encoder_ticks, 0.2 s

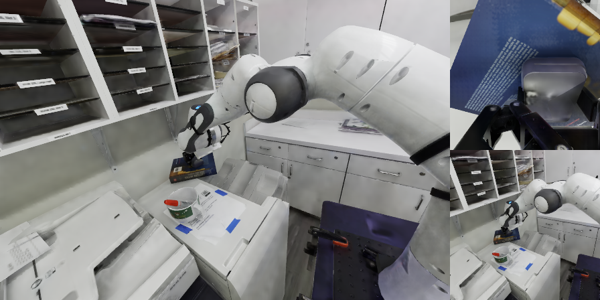R joints -13 58 -7 -72 11 156 -7, 811 -264 57, 41 -13 -90, 32 95 1, 64. Camera 225 320 510, 48 -75 -45, -87 -48 -13
1902,2705,1967,1225,2169,3818,1974,64

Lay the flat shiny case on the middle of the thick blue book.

1905,2722,1962,1258,2162,3796,1978,88
